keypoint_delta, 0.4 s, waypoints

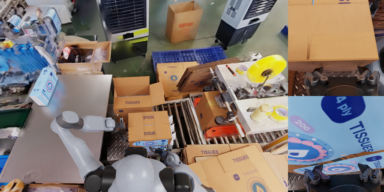R 71 1474 453, -43 73 53, 88 48 5, 90. L -151 1353 514, 41 91 2, 7 -1 -100, 90. Camera 1619, -1 82 57, 100 1 0

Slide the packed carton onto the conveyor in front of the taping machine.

R513495520505501504498495505 L516497509502499505503499496
